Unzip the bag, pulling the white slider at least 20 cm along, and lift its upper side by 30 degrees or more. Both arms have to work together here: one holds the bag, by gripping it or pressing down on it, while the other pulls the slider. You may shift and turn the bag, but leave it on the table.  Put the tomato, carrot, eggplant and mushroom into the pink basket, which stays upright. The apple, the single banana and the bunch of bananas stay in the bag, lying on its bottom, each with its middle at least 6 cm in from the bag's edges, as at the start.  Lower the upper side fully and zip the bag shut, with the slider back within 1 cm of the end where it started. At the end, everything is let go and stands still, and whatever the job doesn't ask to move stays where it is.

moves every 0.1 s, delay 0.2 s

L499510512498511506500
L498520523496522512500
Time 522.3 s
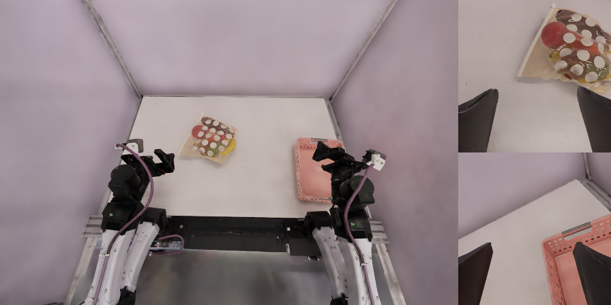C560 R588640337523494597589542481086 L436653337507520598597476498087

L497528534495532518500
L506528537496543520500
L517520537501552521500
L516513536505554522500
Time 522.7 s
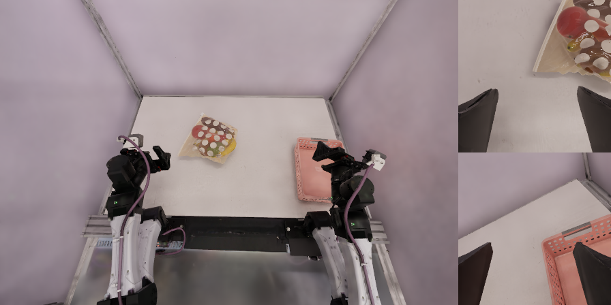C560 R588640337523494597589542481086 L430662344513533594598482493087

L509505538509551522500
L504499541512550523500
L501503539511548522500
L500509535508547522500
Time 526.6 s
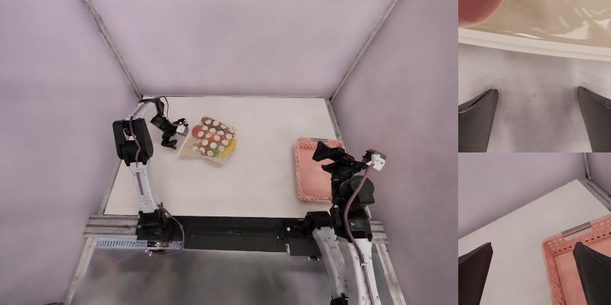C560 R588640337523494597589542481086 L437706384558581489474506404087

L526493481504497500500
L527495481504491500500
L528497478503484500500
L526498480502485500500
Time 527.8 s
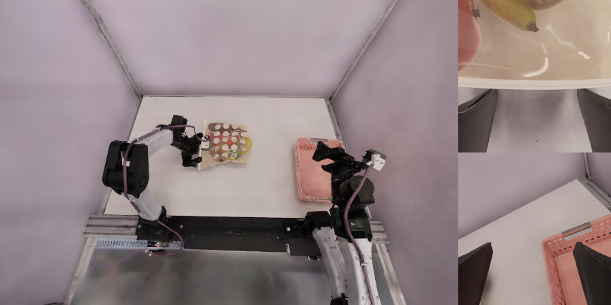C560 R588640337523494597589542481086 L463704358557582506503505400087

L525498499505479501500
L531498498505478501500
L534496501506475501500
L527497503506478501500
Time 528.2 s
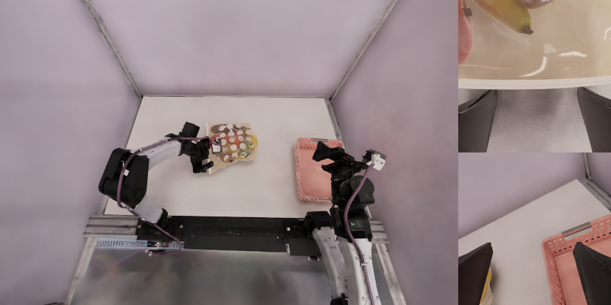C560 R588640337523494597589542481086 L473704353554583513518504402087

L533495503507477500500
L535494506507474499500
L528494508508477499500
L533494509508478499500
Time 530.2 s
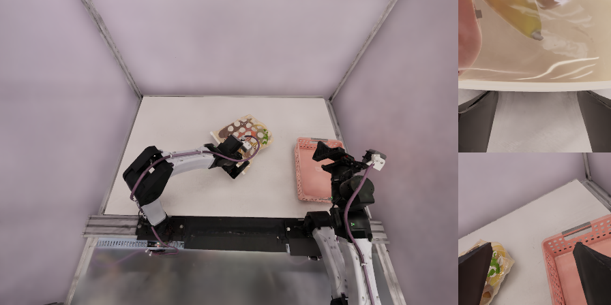C560 R588640337523494597589542481086 L502705349535585539566507425087

L507495511507496499500
L507494511507497499500
L506494511506497499500
L504495509505498499500
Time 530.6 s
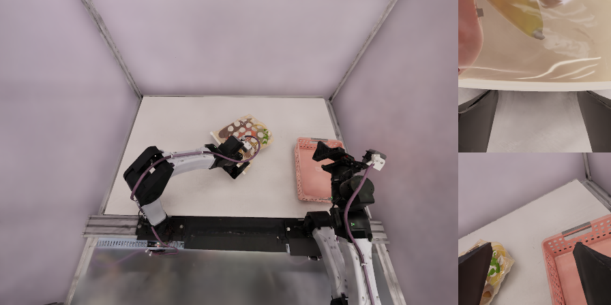C560 R588640337523494597589542481086 L503705349534585541568508427087

L503497506503499499500
L501498503
hold
hold
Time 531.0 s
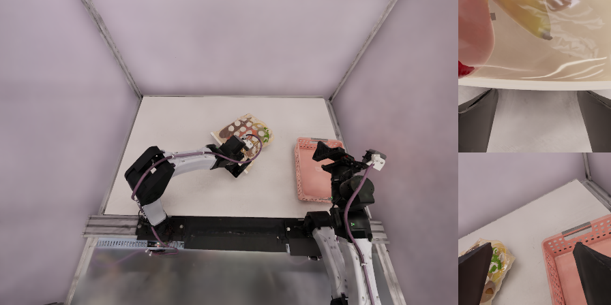C560 R588640337523494597589542481086 L504704351533583545569511429087

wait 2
R482504512499488495500 L486498488497495491500
R463509525498476490500 L472495478495490482500
R447513536497466485492 L463492483493484472492
R438513541498460483492 L462484497492479465492
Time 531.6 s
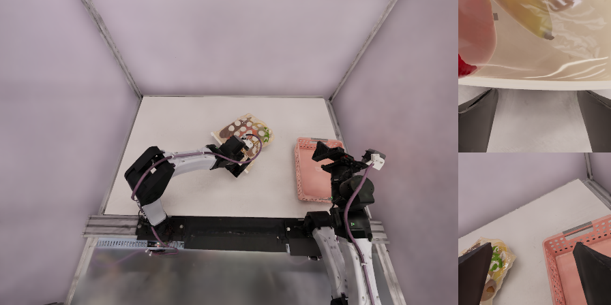C560 R586641338519495598590541484086 L503704351535582546570510430087

R434506540501457482489 L475479518492478460485
R432498538504455482495 L481483524491479458490
R431494536507454483492 L483487523490481458484
R431488534509453483495 L484486521490482458490
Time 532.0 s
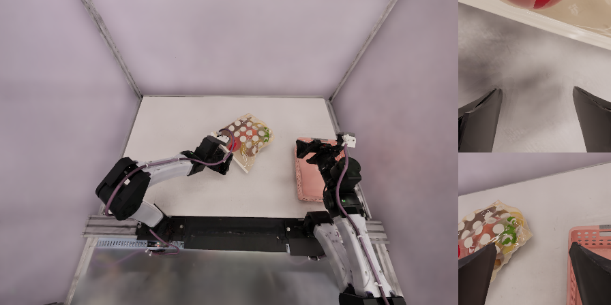C560 R571651351485507599595529512076 L490701352546572552584484448074

R431479534512453484492 L486481522492482457484
R433475534513453485495 L486479523493482456490
R433477533513453485492 L485482523492482456484
R435483532512453486495 L483485522491483457490
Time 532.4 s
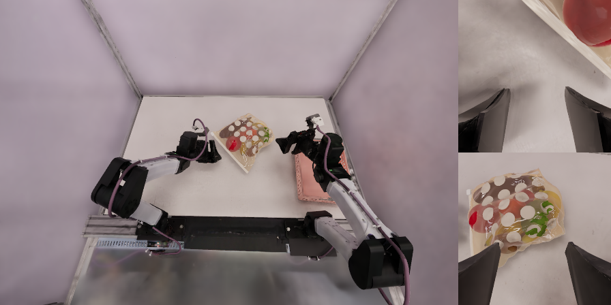C560 R552660363447520582585521549068 L482698362556557560581449472056

R437492529509453485492 L483484522491483457484
R439501526505454485495 L482481523493483457490
R442510519502456485494 L484480523494483459485
R445519512500459486500 L485481523494483460492
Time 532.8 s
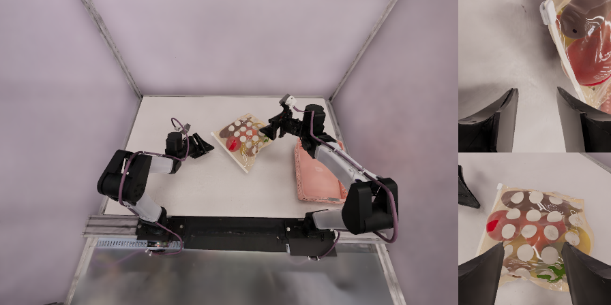C560 R533658377420525554558507581059 L475696372559540570560420495038

R450531501499466488500 L495484522497489471494
R454538495498472490500 L503487522499495481500
R459543490497477492500 L505489515501499490500
R462541492498480494500 L503488511503500495500
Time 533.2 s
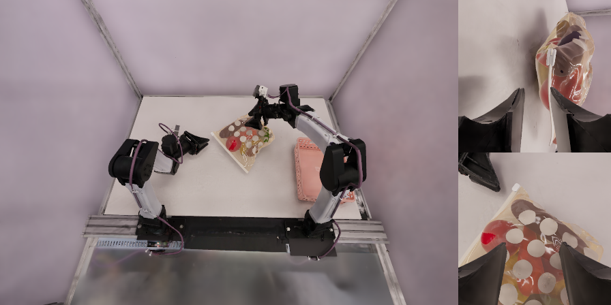C560 R516664386410537524526501597055 L471694381556526578531405509027

R478538491495487494500 L502492501502501497500
R493535488493493494500 L501498497
R505534485490498493500 L501500496
R509547482486501490500 L501501496
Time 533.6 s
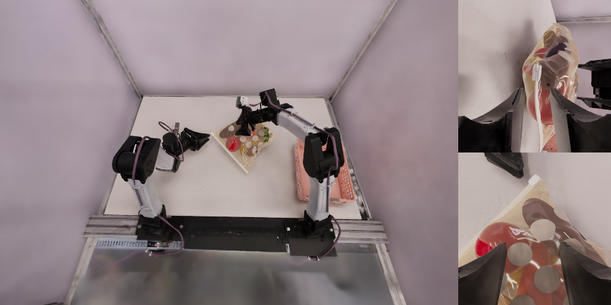C560 R505678385411544507509502600055 L471691385556521580525403507027

R509546482485502490500 L501502496
R509546483485502491500 L501502496
R509544483485502491500 L501503496
R508544483485502491500 L501503496
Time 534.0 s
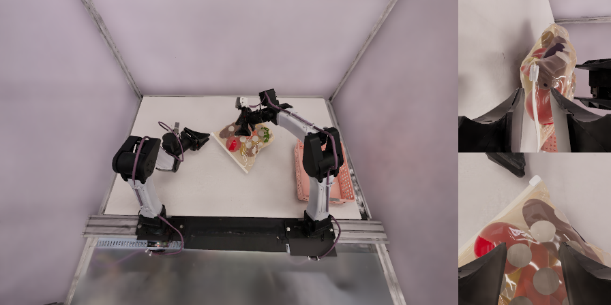C560 R505678385411544506507501600055 L472690385557520580524403507027

R509544483485502491500 L500503497
R509544483485502491500 L500503497
R509544483485502491500 L499503498
R509544483485502491500 L499503499
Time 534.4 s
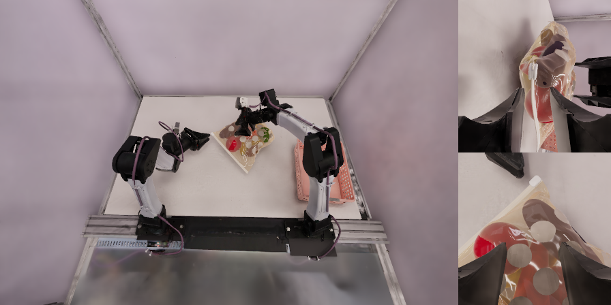C560 R505678385410544506507500600055 L472690385558520579524403507027

R509544483484502491500
R509544483484502491500
R509544483484502491500
R509544483484502491500
R509544483484502491500
R509544483484502491500 L503503504
R509544483484502491500 L505505507
R509544483484502491500 L506504508
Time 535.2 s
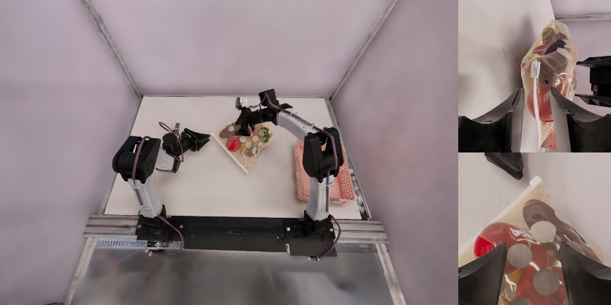C560 R505678385410544506507500600055 L472691384558520579524403507027

R509544483484503491500 L508500510
R509544483484503490500 L510493513503499500500
R509544483484503490500 L510491515504499500500
R509544483484503490500 L510492515504499500500
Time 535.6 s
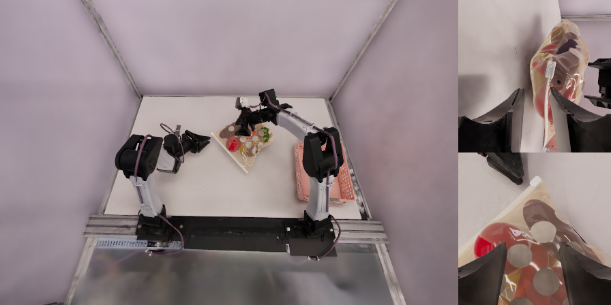C560 R505678385410544506507500600055 L472695384558524578525404511027

R509544483484503490500 L509494515503498500500
R509544483484503490500 L509494513503498500500
R509544483484503490500 L506493512503498499500
R509544483484503490500 L504492510503498499500
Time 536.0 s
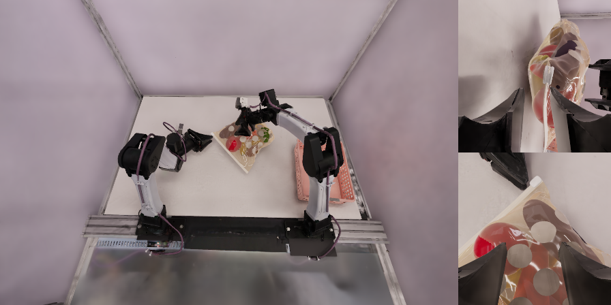C560 R505678385410544506507500600055 L475695386559523578525404510027

R509544483484503490500 L503493509
R509543483484503490500 L504493509
R509544483484503490500 L504493508
R509544483484503490500 L502494508
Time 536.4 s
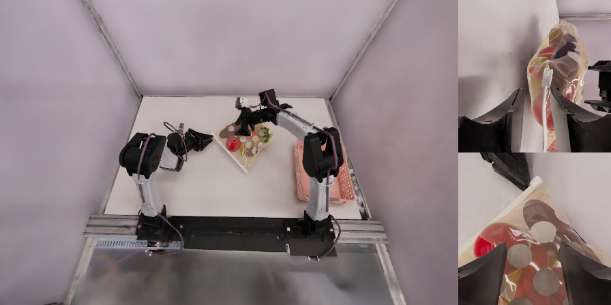C560 R505678385410544506507500600055 L475695387558522578524403509027

R509544483484503490500 L501495505
R509544483484503490500 L501497502
R510544483484503490500
R509544483484503490500
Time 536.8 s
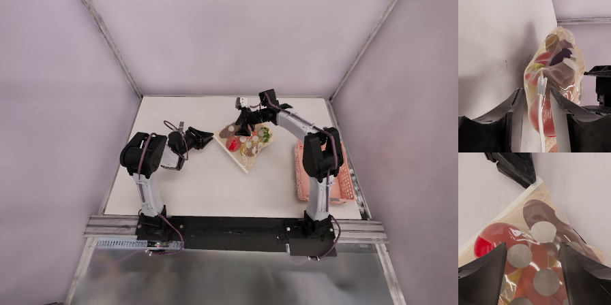C560 R505678385410544506507500600055 L476694389557520580524403508027

R510544483484503490500
R509544483484503490500
R509544483484503490500 L500500500500500500480
R509544483484503490500 L500500500500500500480
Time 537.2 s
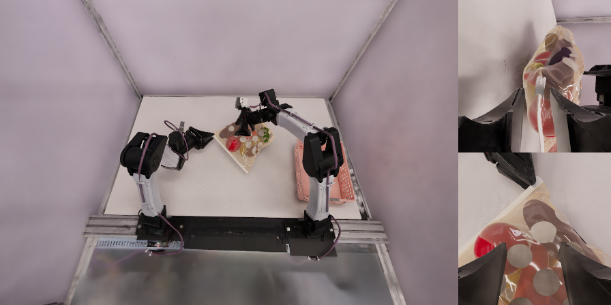C560 R505678385410544506507500600055 L476694389557520579524403507027

R509544483484503490500 L499500500500500500486
R510544483484503490500 L499503499498500501495
R510544483484503490500 L499503499498500501495
R510544483484503490500 L499503499498500501495
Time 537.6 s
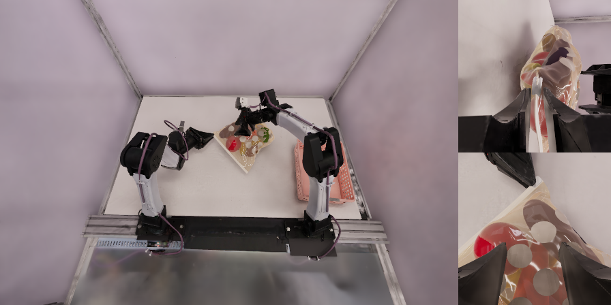C560 R504678385410544506507500600055 L477693389558519579523403506013

R509544483484503490500 L499503499
R510544483484503490500 L499503499
R510544483484503490500 L499503499
R510544483484503490500 L499503499
R510544483484503490500 L499503499
R510544483484503490500 L499503499
R510544483484503490500 L499503499
R510544483484503490500 L499503499
R510544483484503490500 L499503499
R510544483484503490500 L499503499
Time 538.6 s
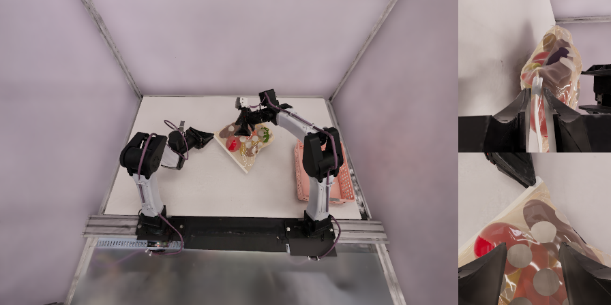C560 R504678385410544506507500600055 L477693389558520579524403507013

R510544483484503490500 L499502499
R510544483484503490500 L499502499
R510544483484503490500 L499502499
R510544483484503490500 L499502499
R510544483484503490500 L499502499
R510544483484503490500 L499502499
R510544483484503490500 L499502499
R510544483484503490500 L499502499
R510544483484503490500 L499502499
R510544483484503490500 L499502499
R510543483484503490500 L500502499
R510544483484503490500 L500502499
R510544483484503490500 L499502499
R510544483484503490500 L500502499
R510544483484503490500 L500502499
R510544483484503490500 L504503494
R510544483484503490500 L508503489
R510544483484503490500 L516505479
R510544483484503490500 L523506471
R510544483484503490500 L528507465
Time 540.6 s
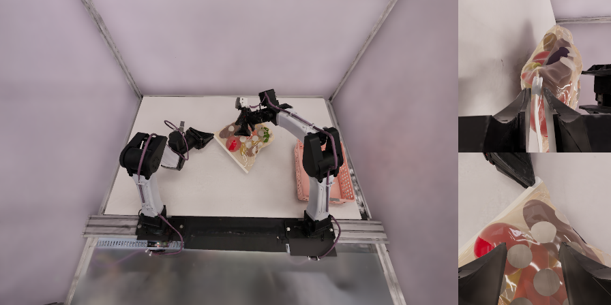C560 R504678385410544506507500600055 L477693388557520580524403507013

R510544483484503490500 L529507464
R510544483484503490500 L528507464
R510544483484503490500 L527506465
R510544483484503490500 L527506465
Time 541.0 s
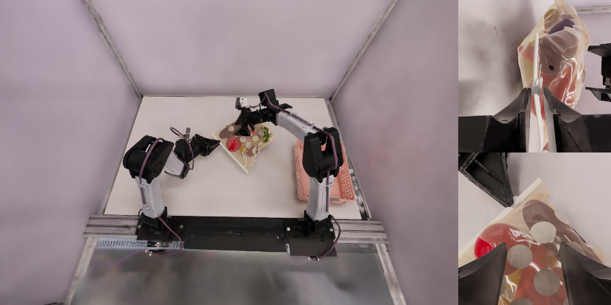C560 R504678385410544506507500600055 L485694378558521579525403507013

R510544483484503490500 L526506465
R510544483484503490500 L525506465
R510544483484503490500 L525506465
R510544483484503490500 L524506466
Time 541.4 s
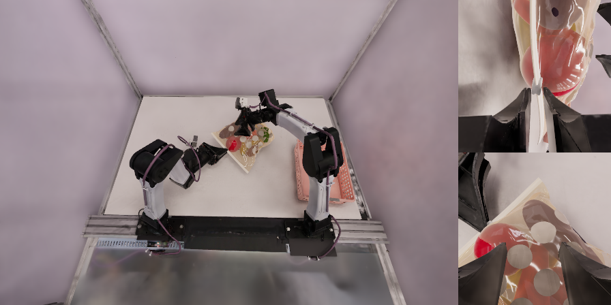C560 R504678385410544506507500600055 L495696367558521578525404507012

R511543484484503490500 L524506467
R511544484484503490500 L522505469500497499490
R511544484484503490500 L519504473500497499490
R511544484484503490500 L516504478500497498490
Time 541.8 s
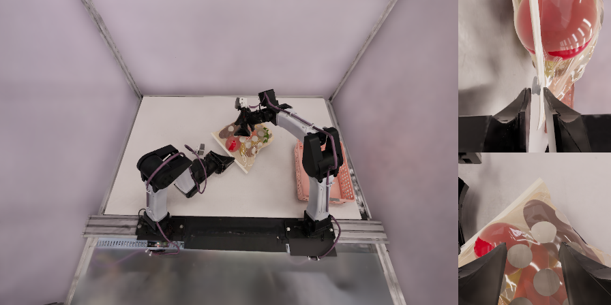C560 R504678384410544506506500600055 L503698356559522578527404507012

R512544484484503490500 L509503487501497498490
R512544484484503490500 L508502490501497498490
R512544484484503490500 L507502491501497498490
R512544484484503490500 L508502489
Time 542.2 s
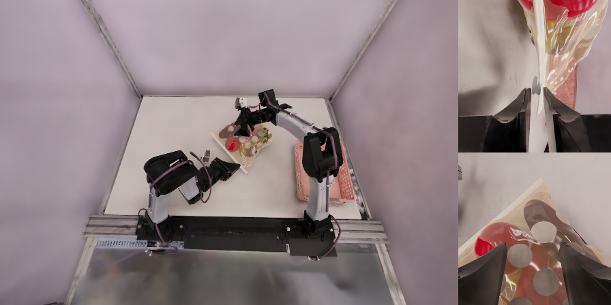C560 R504678384410543505506500600055 L508699349559522578527404506012

R512544484484503490500 L508502490
R512544484484504490500 L507502491
R512544484484504490500 L506502492
R512544484484504490500 L506502492
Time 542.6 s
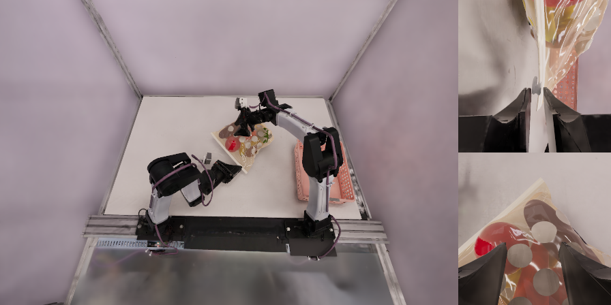C560 R504678384410543505506500600055 L510699347558521579527404506012

R512544484484504490500 L506501493
R512544484484504490500 L505501495
R512544484484504490500 L503501497
R512544484484504490500 L502501498
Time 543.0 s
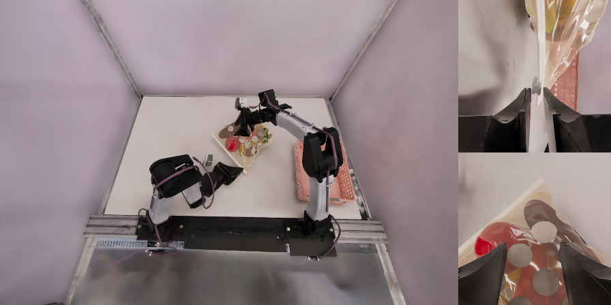C560 R504678384410543505506500600055 L512699345558521579527404506012

R512544484484504490500 L503501498
R512544484484504490500 L503501498
R512544484484504490500 L503500498
R512543484484504490500 L502500500
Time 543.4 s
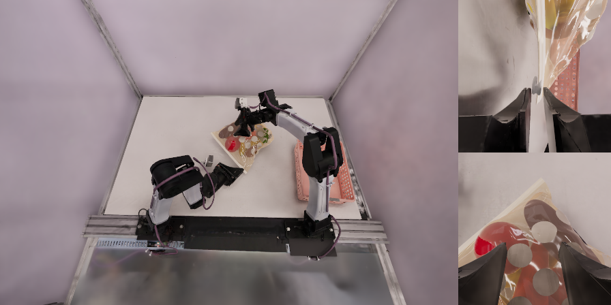C560 R504678384410543505506500600055 L512699344557521579527404506012

R512544484484504490500
R512544484484504490500
R512544484484504489500
R512543484484504489500
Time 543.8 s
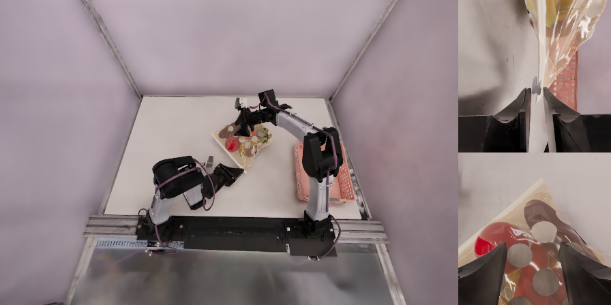C560 R504678384410543505506500600055 L512699344557520580526404506012

R512544484484504489500
R510529487487503492500 L501500500499501499514
R507514490490502494500 L501500500499501500513
R507512490490502495500 L501500500499501500512
R504498493493501497500 L495493494
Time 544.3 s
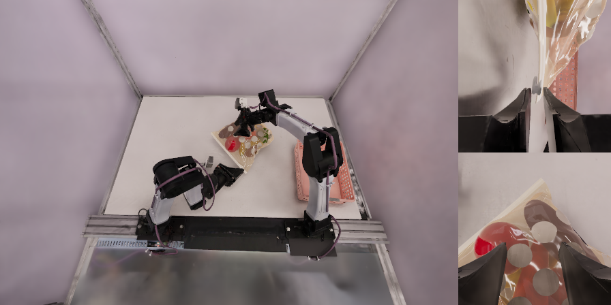C560 R504678384410543505506499600055 L512700344557521580526404507018

R502485496496500499500 L487491488
R501484497497500500500 L486491488
R511481488501499498500 L485483490
R521482476503498496500 L487476496
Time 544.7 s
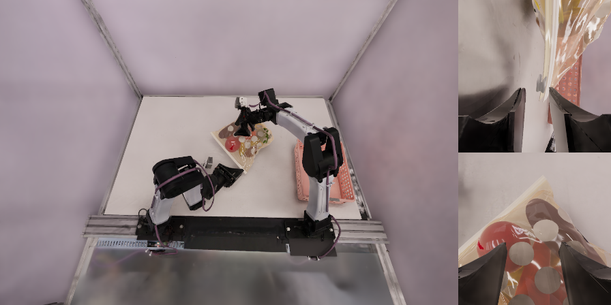C560 R504677384410544505506501600055 L510701342556523579527404508025

R521487472501497496500 L493468500504501495500
R528484466502497494500 L495460506505501493517
R533484467504498494500 L495464508503501496517
R537487465505498493500 L494467509502501498513
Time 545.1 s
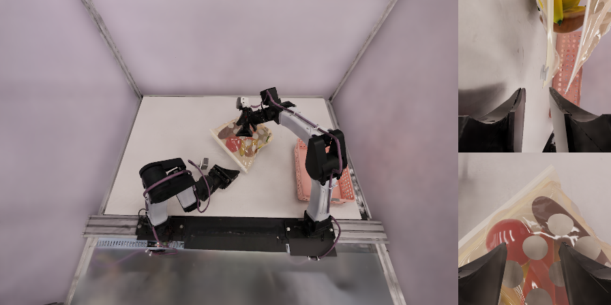C560 R506674380411546503504499600055 L507698341556525579529405510026

R539484462508497490500 L496461511502502498530
R538480462512495488500 L498462513502503499529
R532483465511494488500 L500468512501503500522
R534487463511494487505 L502474508502503499500
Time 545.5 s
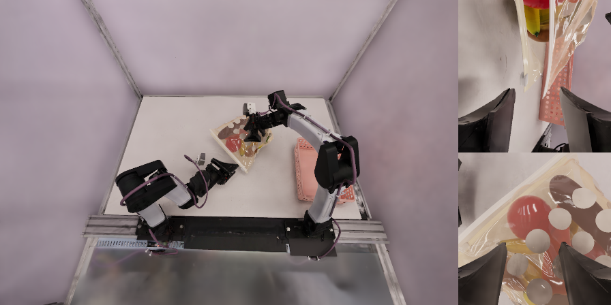C560 R515672371415552504502495600055 L504691344555525580528405511059

R536490462510494485505 L504482503502504499500
R534494466508495486500 L504487501503503498500
R535492465509495486500 L504483503504503496500
R534492466509495486500 L505478504506502495500
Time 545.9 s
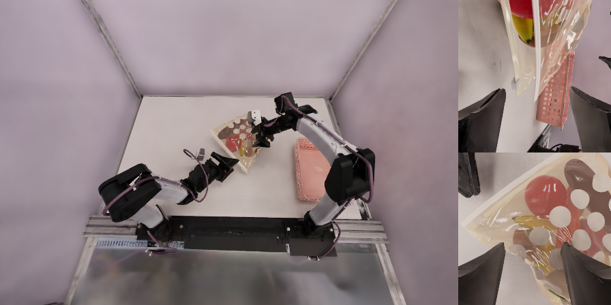C560 R523669362421562505495484599059 L503689345555530578532406513070

R533494465508495486500 L505477505506502494500
R525493474506496490500 L505477504506501494500
R522495477505497492506 L504479504505501494500
R519498479503497492506 L503482502505500495500
